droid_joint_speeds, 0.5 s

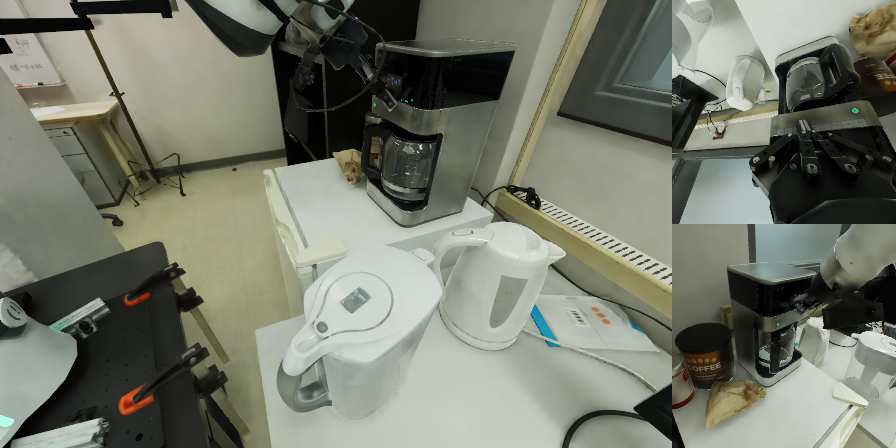R joints -10 12 20 -118 -66 148 91, 684 58 271, 58 -33 -75, 48 87 -1, 0. Camera 294 -375 414, 41 68 -61, 85 -53 -2

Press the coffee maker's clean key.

[0.00, -0.21, 0.02, -0.27, -0.01, 0.05, 0.10, 0.83]
